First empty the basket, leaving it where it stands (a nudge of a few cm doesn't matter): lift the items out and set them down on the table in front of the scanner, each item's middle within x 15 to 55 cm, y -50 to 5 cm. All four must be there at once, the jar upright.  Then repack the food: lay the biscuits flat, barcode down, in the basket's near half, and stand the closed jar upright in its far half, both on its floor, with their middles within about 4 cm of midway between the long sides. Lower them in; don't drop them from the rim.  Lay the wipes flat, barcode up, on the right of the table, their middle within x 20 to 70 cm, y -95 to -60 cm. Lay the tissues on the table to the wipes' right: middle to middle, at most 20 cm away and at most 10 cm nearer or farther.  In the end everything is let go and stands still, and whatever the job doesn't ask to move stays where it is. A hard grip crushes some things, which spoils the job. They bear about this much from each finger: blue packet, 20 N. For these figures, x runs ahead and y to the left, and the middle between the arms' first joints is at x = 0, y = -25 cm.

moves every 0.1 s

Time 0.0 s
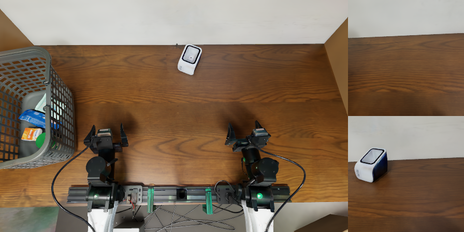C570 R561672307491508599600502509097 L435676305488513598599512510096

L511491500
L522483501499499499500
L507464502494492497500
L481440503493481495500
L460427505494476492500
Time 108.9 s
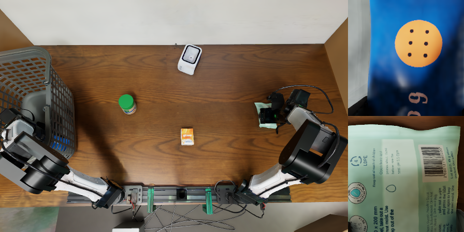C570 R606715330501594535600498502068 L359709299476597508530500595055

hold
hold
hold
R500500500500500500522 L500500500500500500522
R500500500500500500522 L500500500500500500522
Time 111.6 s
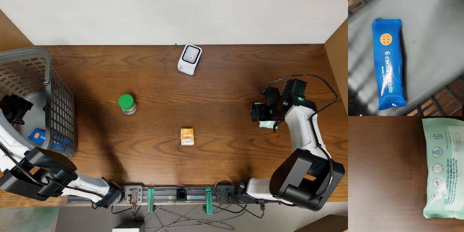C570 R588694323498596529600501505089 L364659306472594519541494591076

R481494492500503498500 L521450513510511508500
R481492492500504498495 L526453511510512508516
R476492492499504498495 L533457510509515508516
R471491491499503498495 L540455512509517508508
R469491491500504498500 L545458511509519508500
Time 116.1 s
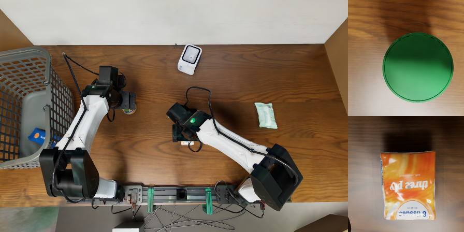C570 R512700302498599515600502503082 L442688335499594534600501501092

R502501501502501498500 L506499499500504499500
R502501501502501498500 L506499499500504499500
R501501500502501498500 L505499499500503499500
L504499499
L503499499
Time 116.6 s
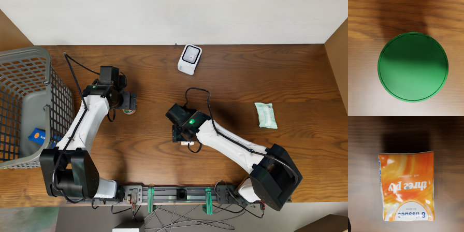C570 R512701302499599516600500502082 L443688335500594534600500498092

L502499500
hold
hold
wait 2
R500510499 L501512505
R500520499500498500500 L502524510
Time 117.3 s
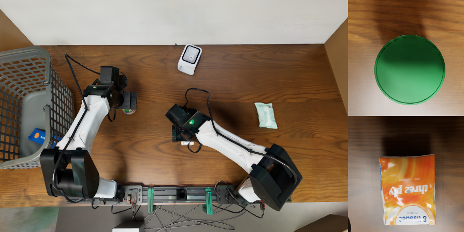C570 R512702303499598518600501502082 L444689336501594535600500497092

R502525499 L502533511
R502523499 L501535507497499500500
R501518501 L500528506
R501513501 L500520505
R502510501 L499517504
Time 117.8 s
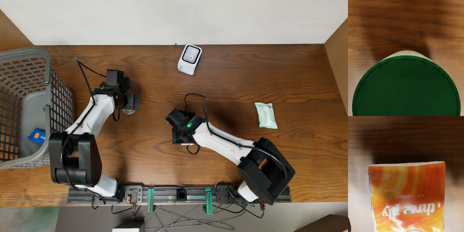C570 R512711303500599517600500502082 L444700340501594534600500497092

R502508502 L499516504
R502507502 L499515504
R501507502 L499514503
R501507502 L499513502
R502505502 L499510501
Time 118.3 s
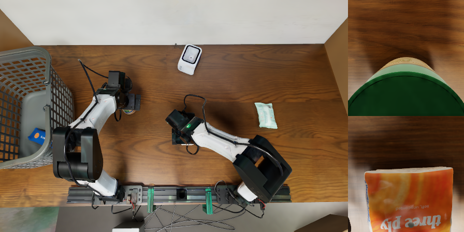C570 R511714303500599517600500502082 L444704341501594534600500497092

R502504502 L499510501
R502505502 L499511503
R501504502 L499510502
R502502501 L499508500
R502500502500499500495 L499505500499499500495
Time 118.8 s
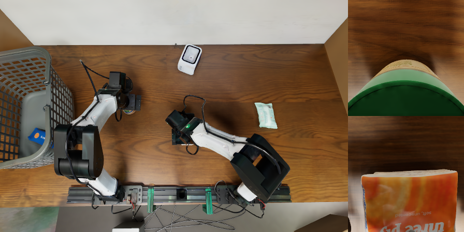C570 R511716303500599517600500503081 L444706341501594534600500497091

R502500502500499500495 L499504501500499500495
R502500502500499500493 L499504501500499500493
R502500502500499500493 L499504500499499500493
R501500502500499500493 L499503499499499500493
R501500501500499500493 L499501500500499500493
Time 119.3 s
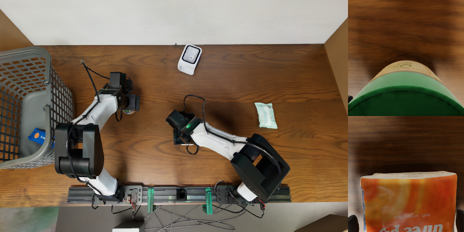C570 R512716304500599517600500504069 L444707342501594534600500497079

R501500501500500500493 L499500500500499500493
R500500501500500500493 L499500500500499500493
R500500500500500500493 L499500500500499500493
R500500500500500500493 L499500500500500500493
R500500500500500500493 L499499500500500500493
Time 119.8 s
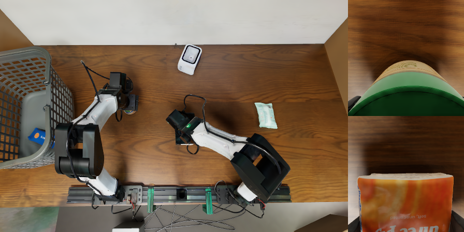C570 R512716304500598517600500504056 L444707341501594534600500497068

R500500500500500500493 L500500500500500500493
R500500500500500500493 L500499500500500500495
R500500500500500500493 L500499500500500500495
R500500500500500500493 L500500500500500500506
R500500500500500500493
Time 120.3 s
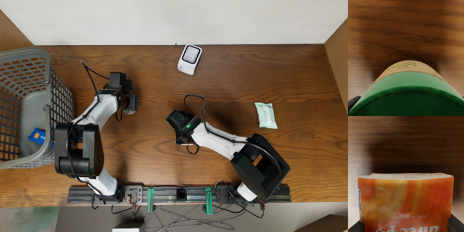C570 R512716304500598517600500504050 L444707342501594534600500497067

R500500500500500500495
R500500500500500500506
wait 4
R495489504501500502500 L500486507503500500500
R491479509502500503500 L501473514505500500500
R490462511503500504500 L499451514505500500500
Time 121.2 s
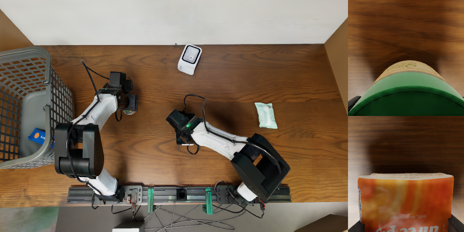C570 R512715303501599516600498504049 L444706341501595531600500497067

R489445514505500505500 L497429516507499500500
R497446514505500506500 L491424515510498501500
R506452515505501506500 L486424513512497501500
R515461513503501504500 L480430508511495502500
R510471509503500504500 L483447507509496501500
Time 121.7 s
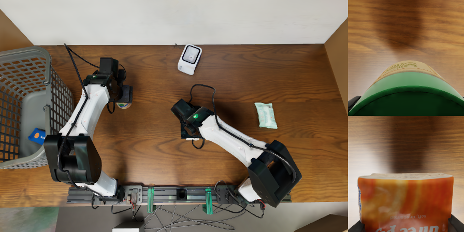C570 R518702306503599515600497501049 L441687341500595531600500500067

R511476510503499505500 L481449507509496502500
R517480509502499504500 L477447504509495503500
R526483509501499503500 L472440503510494503500
R518486505501498503500 L478446505510496503500
R520490501500498502500 L478445506511496504500
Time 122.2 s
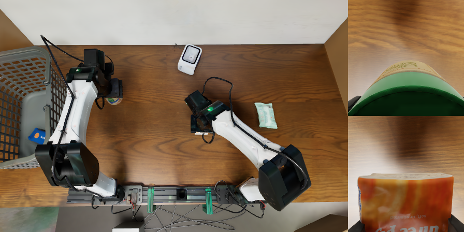C570 R527698311502599516600499499049 L434676341497595531600500508067

R524493499499498501500 L477444504511496504500
R531493501498499501500 L472440503511495505500
R521492500 L477448503511496505500
R520492501500498502500 L477448502511496505500
R523492502500498502500 L475447499510496505500
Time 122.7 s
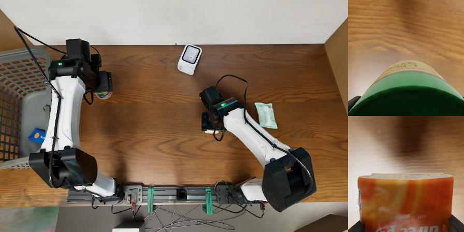C570 R538699313503599514600497497049 L427663341494593535599501515067

R530491504 L469441499511495506500
R520491502500498502500 L476452501510496506500
R520491502500497502500 L476456500509496505500
R522491503501498503500 L474457497508496505500
R529491506501499503500 L467452498509494505500
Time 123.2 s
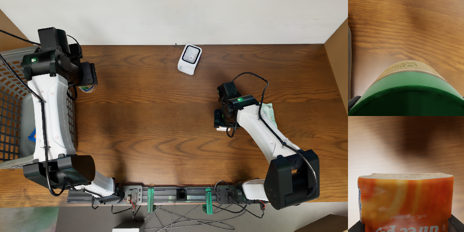C570 R551698315504599512600497494049 L417648340488590542597503523067

R519491504502498502500 L475463499507496505500
R518491504502497502500 L474466499507496505500
R521491505502497502500 L471466496506496505500
R528491507502498502500 L465461495508494506500
R519491506502498502500 L474467496507496505500
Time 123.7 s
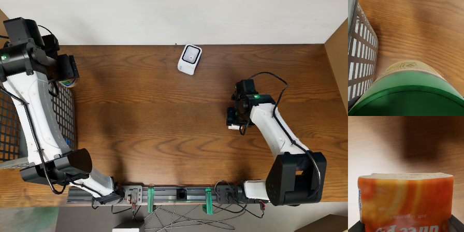C570 R563698317505599511600496493049 L406637338481587546595504531067

R518491508502497503500 L473471495507497505500
R522491511502498503500 L467474494506496505500
R528491513502499502500 L459473493507494505500
R518491512502498502500 L471477494506496504500
R519491512503497502500 L471482494505497503500
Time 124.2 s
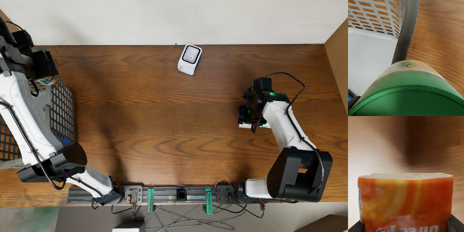C570 R574698318504599510600496491049 L392631336473583548591506541067

R523491513503497502500 L468485494504497503500
R530491514503498502500 L459487493505495503500
R519491513503498502500 L470489494504497503500
R519492512503498502500 L473495496503497502500
R523491513503498502500 L471500498503497501500
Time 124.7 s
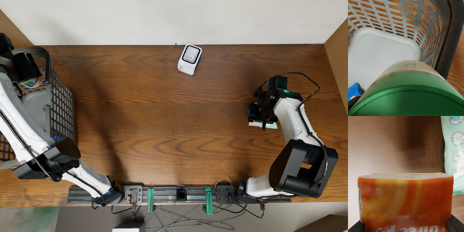C570 R585698320504599510599497490049 L379631333470583546587505548067

R531492514503499502500 L463505498502495500500
R521492512503498501500 L472502499502497501500
R519492512503497501500 L478507502501498500500
R523492513504498502500 L480511504501498500500
R531492514504499502500 L476521504499497498500
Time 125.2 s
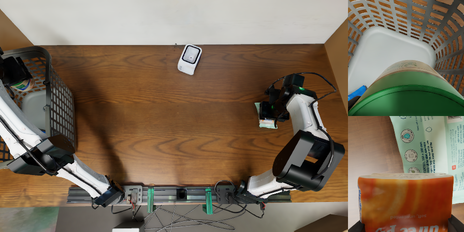C570 R598699323505599511599497488049 L368638334468584543584504554067

R522492511503499502500 L481521501498497498500
R520492512503498501500 L483527502497497497500
R523492513504498501500 L483527503498496497500
R531494514504499501500 L480532502497495496500
R523494511504499502500 L484526500497496496500
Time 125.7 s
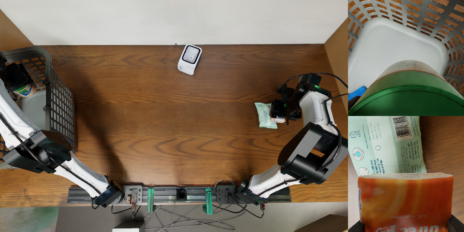C570 R610699324505599511599496487049 L361651335471588537582502558067

R522494511504498502500 L485528500497496496500
R524494513504498502500 L485528502498496497500
R531494514504499501500 L483534502498495497500
R522495511504499501500 L487527500498495497500
R522495511504498501500 L487529499498495497500
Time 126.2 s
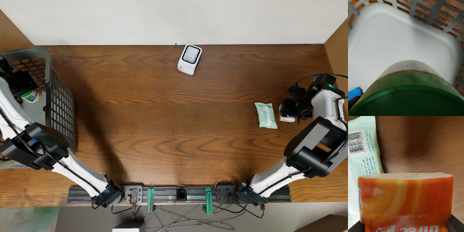C570 R621700326505599512599497486049 L357665336475592532579501561067

R525495512505498501500 L486530499498495498500
R532496513505499501500 L484536499498495498500
R523496510504499501500 L488529497497496498500
R521501511504499501500 L489530497497496498500
R521505511504499501500 L488531499499496499500
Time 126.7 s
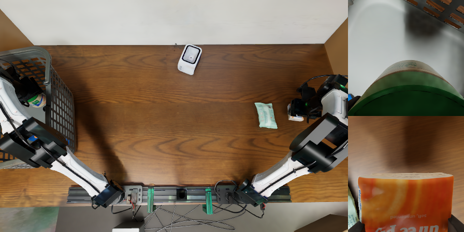C570 R631703327505599513599497485049 L353678337477593529577499564067

R525509511505499501500 L487536498499495499500
R521505510505499501500 L490531496498496498500
R513506511505499501500 L493527495498497498500
R507507513505498500500 L493521497
R504509512505498500500 L494519498
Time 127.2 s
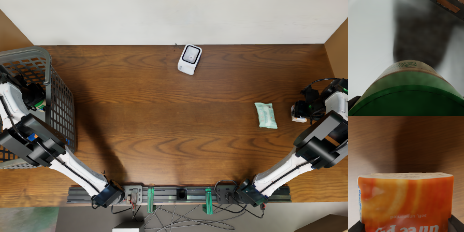C570 R638708329506599515599496484049 L351690337478594527575499566067

R502510508503499502500 L495518497
R499511505502499503500 L495515497499498500500
R498509503502499503500 L495510496
R497508504502499503500 L495508497
R496507503502499503500 L495507498
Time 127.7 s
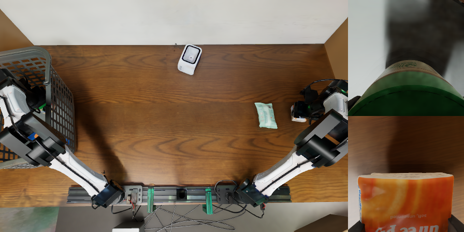C570 R640711330507598516599496485049 L351696337479594526574498567067

R495509503502500503500 L495508497
R495510502501500503500 L495509497
R495510502501500503500 L495509497
R495509502501500503500 L495507497
R495506502501500503500 L495505497
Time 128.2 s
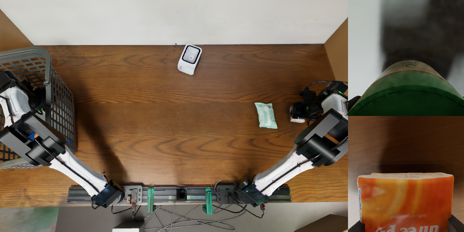C570 R640714330507598516599496485049 L351699336479594526574498567067

R495504502501500503500 L495502497
R495503502501500503500 L494501498
R496503502501500503500 L494500498
R496503502501500503500 L494500498
R496502502 L494499498
R497500502 L495499498
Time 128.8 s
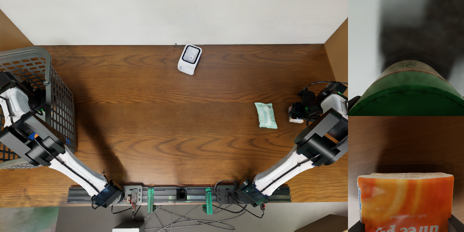C570 R639715330505599516599498485049 L351700336479594526574498567067

R498499502 L496499499
L498499500
hold
hold
R500499500500500500522 L499499501500500501522
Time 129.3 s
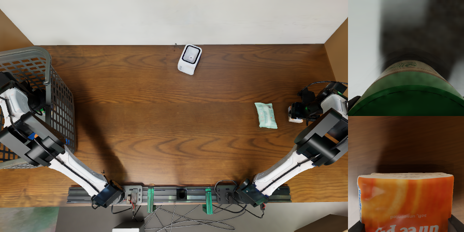C570 R639715330504598517599499485054 L350700336478594525574499568072

R500499500500500500522 L500499501500500501522
R500499501500500500512 L500499500500500500512
hold
hold
hold
R504492504502500498500 L498486503502500501500
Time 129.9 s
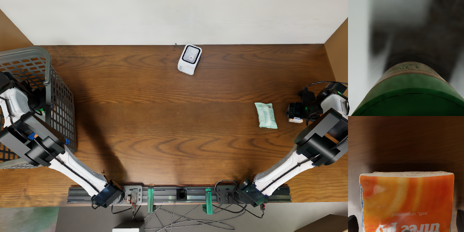C570 R638715330504599517599499485071 L350700336478594525574499568088

R507484506503500497500 L496473506503500503500
R508472507504500496500 L498453503504500504500
R510461509504500496500 L501439500504500504500
R508452506504500496500 L507429492503500503500
R508446505505500495500 L508418489505500504500
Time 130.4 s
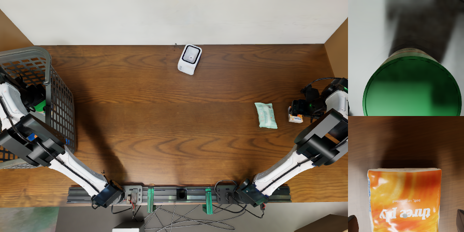C570 R639709330502599515599500485071 L352688334481596522573499568088

R503443500505500495500 L512416481507501507500
R501439499505500495500 L514420475508501508500
R497438498505500495500 L518426468508501508500
R493440498505500495500 L522434465508502507500
R489447497505500495500 L523446466506502506500
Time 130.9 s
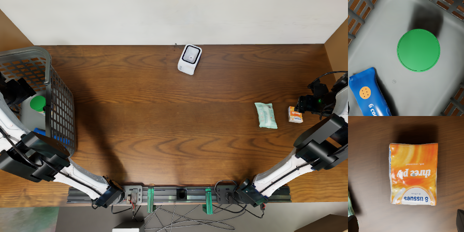C570 R636694327501599514599501485071 L357660323471591530572500569088

R489453498505500495500 L523456469505503505500
R488457499505500495500 L521463474505503504500
R487459500504500496500 L521467474505503504500
R488460501504500495500 L521469476505503504500
R490462501505500495500 L521472478505504504500
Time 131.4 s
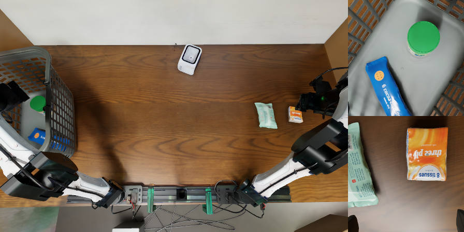C570 R630685325500599513599502485071 L363646313465587535572501570088

R492465501505500495500 L519476481504504503500
R495469501505500495500 L516484486503504502500
R493468501505499495500 L517483484504503502500
R490464500505499495500 L520479480505503503500
R492466501505499494500 L518480483504503503500
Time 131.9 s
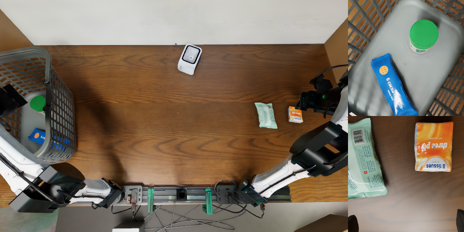C570 R627679324499599513599503485071 L367639307461584539572501570088

R496471503506499494500 L515485489503504502500
R499477502505500495500 L510495495501504500500
R500481501504500495500 L507500498500503499500
R500481502504500495500 L507499498500503500500
R500481502504500495500 L507499498
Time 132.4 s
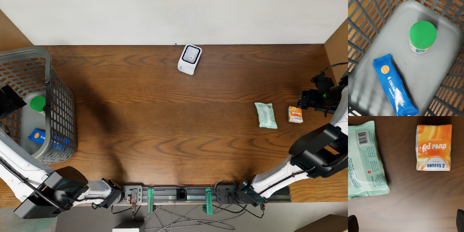C570 R627676324501599515599501484071 L368636306461583541573501569088

R500483501503499496500 L507499498
R500488501502500497500 L505498498
R500495500 L504497499
L502498499
R500502499
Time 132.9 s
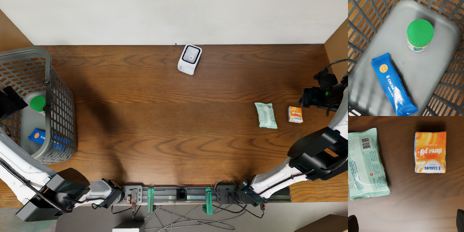C570 R626672325504598518599499485071 L370636305461582542574501567088

R500502499
R500502499
R500502499
hold
hold
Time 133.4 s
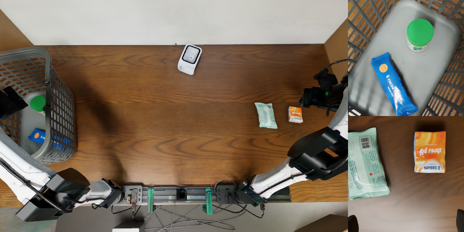C570 R626672325504598518599499485071 L370636305461582542574501567088

hold
hold
hold
hold
hold
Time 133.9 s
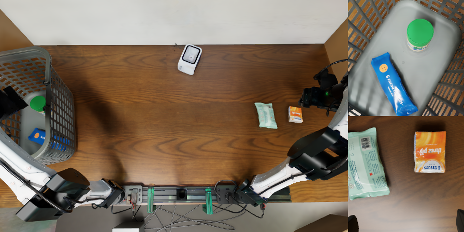C570 R626672325504598518599499485071 L370636305461582542574501567088

hold
hold
hold
hold
hold
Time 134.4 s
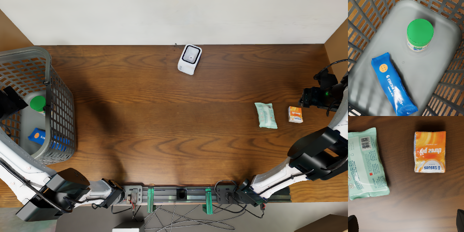C570 R626672325504598518599499485071 L370636305461582542574501567088

done
